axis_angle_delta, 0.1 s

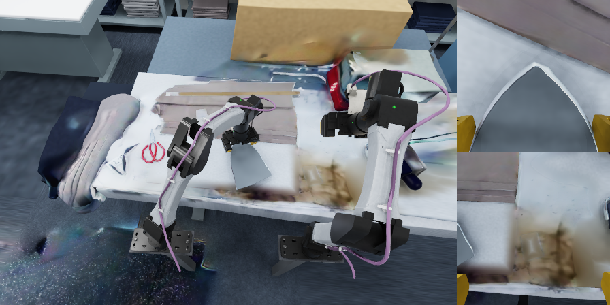R 282 -298 316, 47 -1 -88, 1 -100 2, 93. L 378 -5 42, 4 -3 -100, 37 -93 4, 84. Camera -164 12 926, 50 3 -87, 5 -100 0

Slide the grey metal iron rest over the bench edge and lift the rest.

right position: 0.0 0.0 0.0
left position: -0.9 -2.8 -1.9; rotation: 0.16 0.19 -0.97 12.9; gripper: 7.4
